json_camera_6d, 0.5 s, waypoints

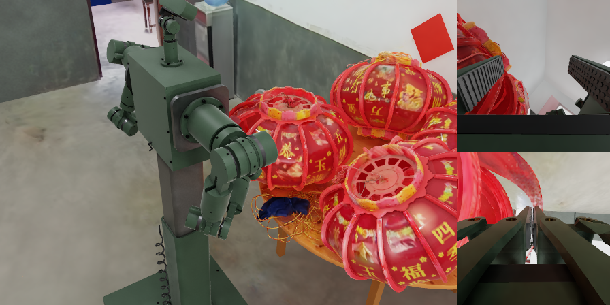R -26 47 1845, -35 -8 93, -89 32 -31, 2. L -118 -215 1943, 79 -30 -53, -61 -28 -74, 83. Base. Head 0 34. Camera 1298, 0 -83 -56
{"right": {"position": [-0.026, 0.047, 1.845], "rotation": [0.275, 0.943, 0.186, -0.895, 0.322, -0.309], "gripper": 0.002}, "left": {"position": [-0.118, -0.215, 1.943], "rotation": [-0.073, -0.909, 0.410, -0.609, -0.284, -0.740], "gripper": 0.083}, "base": [0.000, 0.000, 0.000], "head": [0.000, 0.589]}

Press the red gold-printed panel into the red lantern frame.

{"right": {"position": [-0.026, 0.048, 1.846], "rotation": [0.274, 0.944, 0.186, -0.895, 0.321, -0.310], "gripper": 0.000}, "left": {"position": [-0.118, -0.204, 1.950], "rotation": [-0.073, -0.909, 0.409, -0.609, -0.284, -0.740], "gripper": 0.085}, "base": [0.000, 0.000, 0.000], "head": [0.000, 0.588]}
